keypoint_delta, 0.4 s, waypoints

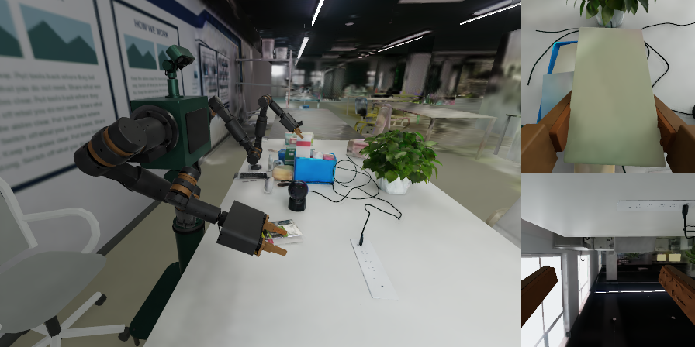R 52 373 532, 93 36 -10, 10 -1 99, 72. L 232 290 1415, 69 70 -16, -22 0 -97, 42. Camera 567, 0 34 94, 100 0 0

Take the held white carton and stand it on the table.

R528433505501499500501500500 L495428498502499508499499495
